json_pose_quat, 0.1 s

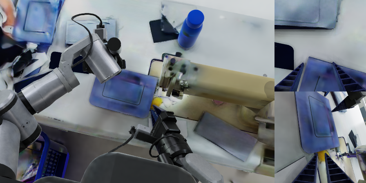R 333 -26 18, 64 51 -58, 74 -19 65, 19. L 442 161 14, 23 7 -97, 28 -96 0, 70. Camera 139 -15 1134, 21 5 -98, 21 -98 0
{"right": {"position": [0.333, -0.026, 0.018], "rotation": [0.057, 0.623, 0.635, 0.454], "gripper": 0.019}, "left": {"position": [0.442, 0.161, 0.014], "rotation": [0.018, -0.983, -0.139, -0.122], "gripper": 0.070}}

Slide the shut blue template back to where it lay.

{"right": {"position": [0.318, -0.019, 0.019], "rotation": [0.049, 0.561, 0.692, 0.451], "gripper": 0.020}, "left": {"position": [0.429, 0.163, 0.014], "rotation": [0.017, -0.984, -0.126, -0.122]}}
